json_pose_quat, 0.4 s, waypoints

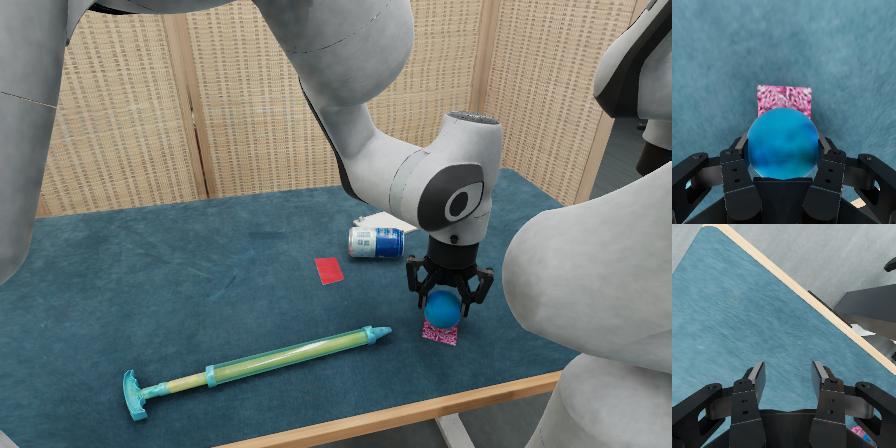R 242 -530 184, -1 0 -100, -62 78 0, 42. L 310 -258 46, -2 -1 -100, -53 -84 2, 53. Camera -147 54 543, 82 -22 -53, -26 -97 0
{"right": {"position": [0.242, -0.530, 0.184], "rotation": [0.003, 0.329, -0.944, 0.001], "gripper": 0.042}, "left": {"position": [0.310, -0.258, 0.046], "rotation": [0.009, 0.960, -0.279, -0.006], "gripper": 0.053}}

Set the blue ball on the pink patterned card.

{"left": {"position": [0.313, -0.262, 0.040], "rotation": [0.001, 0.962, -0.272, 0.002], "gripper": 0.013}}
